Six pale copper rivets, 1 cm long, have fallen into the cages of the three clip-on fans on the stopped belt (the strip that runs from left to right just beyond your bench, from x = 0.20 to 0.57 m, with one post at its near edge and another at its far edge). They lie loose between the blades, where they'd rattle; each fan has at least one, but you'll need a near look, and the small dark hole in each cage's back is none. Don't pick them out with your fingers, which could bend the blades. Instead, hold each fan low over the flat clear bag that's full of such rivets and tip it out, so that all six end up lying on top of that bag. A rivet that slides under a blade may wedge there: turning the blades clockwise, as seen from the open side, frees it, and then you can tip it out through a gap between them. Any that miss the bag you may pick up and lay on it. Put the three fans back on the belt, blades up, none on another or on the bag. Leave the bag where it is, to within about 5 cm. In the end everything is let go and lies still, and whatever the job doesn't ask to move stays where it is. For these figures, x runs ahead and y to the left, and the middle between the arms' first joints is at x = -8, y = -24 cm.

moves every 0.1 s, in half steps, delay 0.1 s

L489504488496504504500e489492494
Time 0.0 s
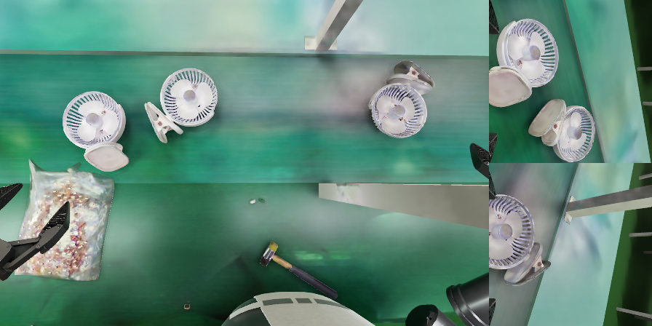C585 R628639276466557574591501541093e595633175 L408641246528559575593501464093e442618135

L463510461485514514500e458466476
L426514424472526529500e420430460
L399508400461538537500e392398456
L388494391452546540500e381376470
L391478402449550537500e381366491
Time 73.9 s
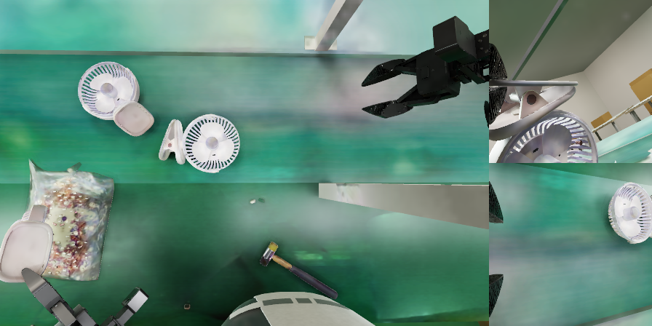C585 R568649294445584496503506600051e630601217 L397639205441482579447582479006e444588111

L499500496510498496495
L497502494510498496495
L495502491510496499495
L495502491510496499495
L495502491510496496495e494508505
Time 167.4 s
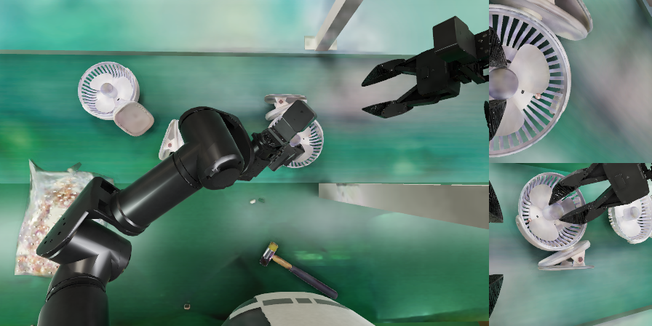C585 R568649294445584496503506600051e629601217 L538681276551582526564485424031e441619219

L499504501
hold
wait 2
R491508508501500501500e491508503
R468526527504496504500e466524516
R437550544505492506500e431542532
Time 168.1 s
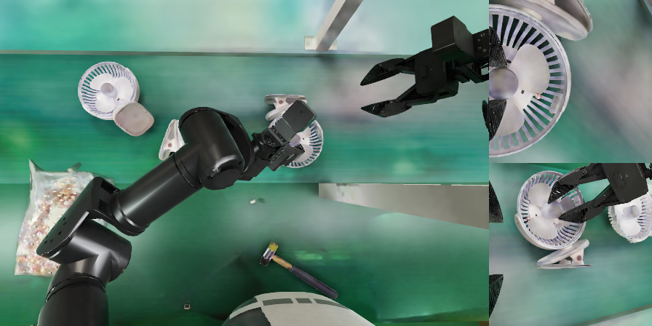C585 R566651297445583497502504600051e625603219 L538682276551582526564485425031e441619219

R408568543501488507500e404548541
R392572531498484507500e394542542
R398564514498484504500e406530534
R429542501499488501500e436518519
R469516499e471506508
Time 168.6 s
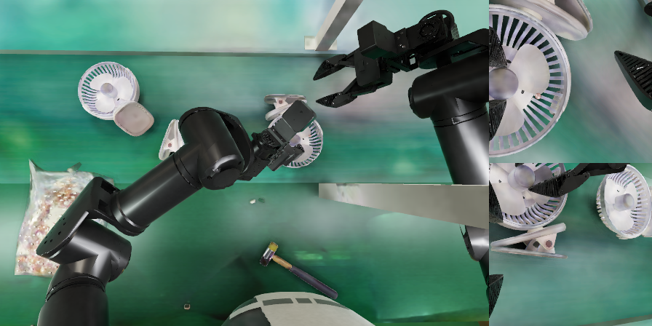C585 R543667303443581491489503599051e607612226 L538682276551582526564485425031e441619219

R494502503
R501498504
hold
hold
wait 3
R500502500500500500490
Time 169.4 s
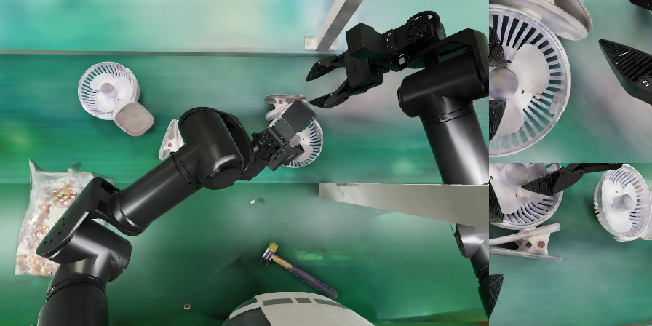C585 R543667303442581491489504599051e604612227 L538682276551582527564485425031e441619219

R500506500500500500490
R499508499500500500492
R499510499
R497512497e508494503
R497514497e511492503
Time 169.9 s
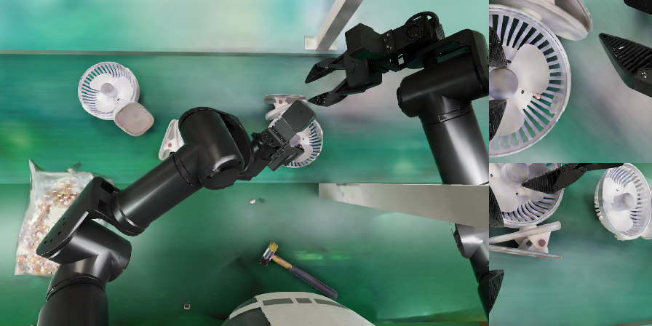C585 R542669303442581491489503599043e604612227 L538682276551582527564485425031e441619219

R503512497
R501512499
R501512499
R500512497
R497510497
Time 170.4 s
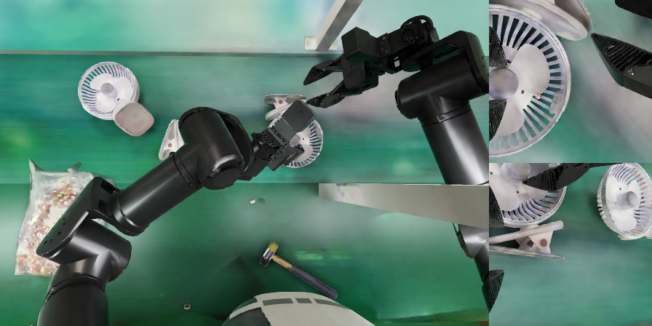C585 R542671303442581491489503599043e604611227 L538682276551582527564485425031e441619219

R497512497
R497512497
R496512496e506494503
R496512496e507494502
R506512497
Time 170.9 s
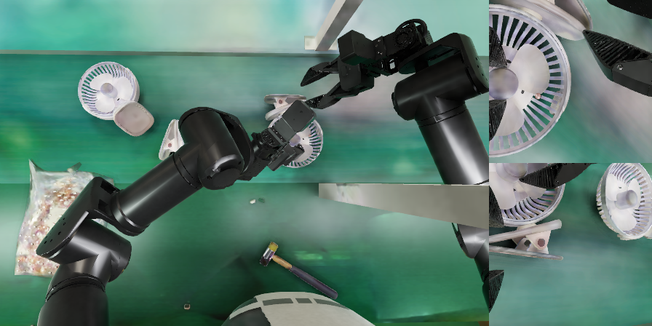C585 R541673303442581491489503599043e604611227 L538682276551582527564485425031e441619219

R504510499
R501510499
R500512497
R497512497
R497512497499500501495
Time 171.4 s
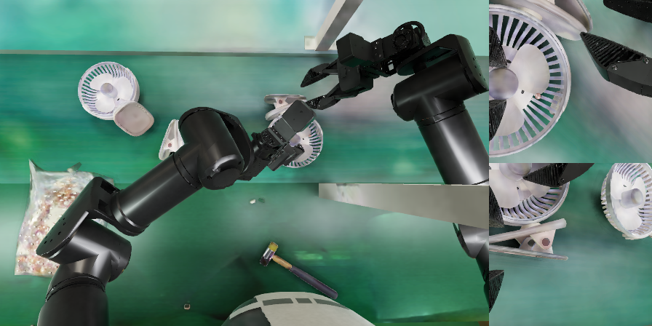C585 R541675303442581491489503599043e604611228 L538682276551582527564485425031e441619219

R497512497499500501495
R497512497
R496510496
R497510494
R497512494
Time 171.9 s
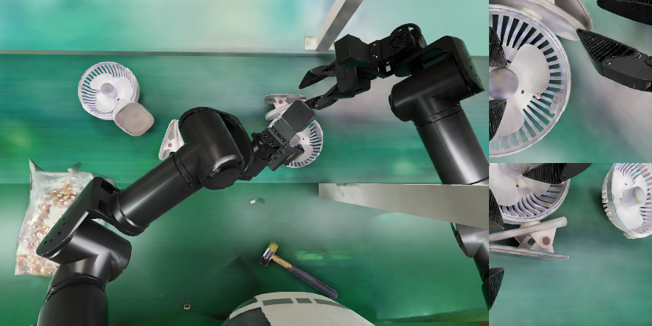C585 R541677303442581491489503599038e604611228 L538682276551582527564485425031e441619219

R497514494
R497514494
R497514494
R497514494
R497514494
